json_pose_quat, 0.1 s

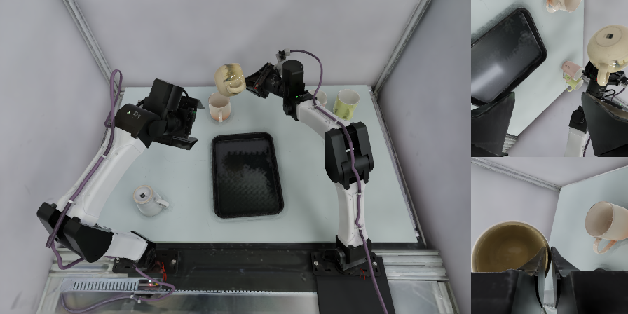R 548 5 243, 64 75 -15, 22 -37 -90, 7. L 325 140 304, 64 -12 -76, 73 -22 65, 85. Camera -178 4 947, 52 3 -86, 2 -100 -2
{"right": {"position": [0.548, 0.005, 0.243], "rotation": [0.552, -0.751, 0.108, -0.345], "gripper": 0.007}, "left": {"position": [0.325, 0.140, 0.304], "rotation": [0.258, 0.746, 0.568, 0.234], "gripper": 0.085}}

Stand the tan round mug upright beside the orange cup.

{"right": {"position": [0.589, -0.041, 0.183], "rotation": [0.371, -0.816, 0.035, -0.442], "gripper": 0.000}, "left": {"position": [0.278, 0.225, 0.229], "rotation": [0.083, 0.772, 0.590, 0.221], "gripper": 0.086}}
